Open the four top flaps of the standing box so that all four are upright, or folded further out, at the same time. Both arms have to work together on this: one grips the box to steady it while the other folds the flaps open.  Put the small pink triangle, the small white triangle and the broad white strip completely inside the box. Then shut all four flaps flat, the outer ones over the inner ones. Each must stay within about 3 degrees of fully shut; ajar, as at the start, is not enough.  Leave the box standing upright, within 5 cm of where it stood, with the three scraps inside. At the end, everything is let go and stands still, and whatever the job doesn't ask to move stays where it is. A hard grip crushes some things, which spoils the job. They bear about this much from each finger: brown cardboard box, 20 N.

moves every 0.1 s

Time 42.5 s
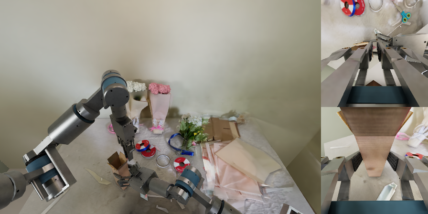C536 R450667353430549552560500580054e583635272 L463639351500600500572501431011e412594317 E500537

R501502500e497501496 L455508504500487501500
L468506503500491501500
L480504501500495500500
L490501500
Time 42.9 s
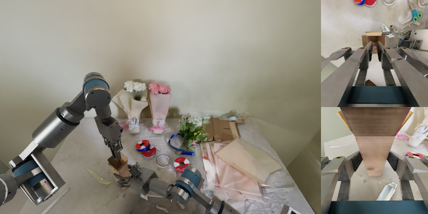C536 R450668352430550552560500580054e583635272 L452641352499600500579501439011e403597315 E500537

L498500500
hold
hold
hold
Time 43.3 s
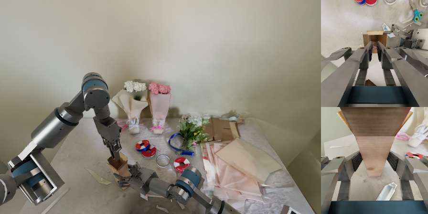C536 R450668352430549552560500580054e583635272 L451642352499600500580501440011e402597315 E500537

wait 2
L500506501
L501512501
L501523500
L501531501499499500500
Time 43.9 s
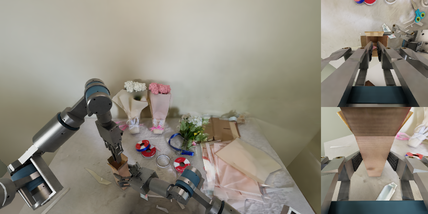C536 R450668352430549552560500580054e583635272 L452648352500600500580500440011e401600313 E500537

L501536500
L500537499
L499528499
L499519500
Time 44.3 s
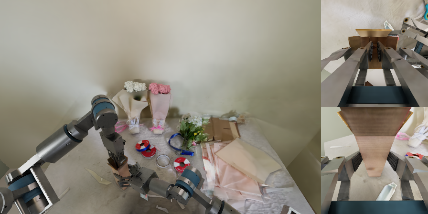C536 R450668352430549552560500580054e583635272 L452661352500600499580500441011e399606310 E500537

L500510500500500500514
L500502500500500500507
hold
hold
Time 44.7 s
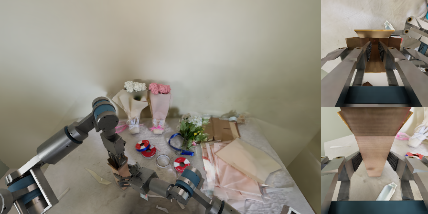C536 R450668352430549552560500580054e583635272 L452663352500600499580500441019e399607309 E500537

hold
hold
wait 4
L500493500
L500485500
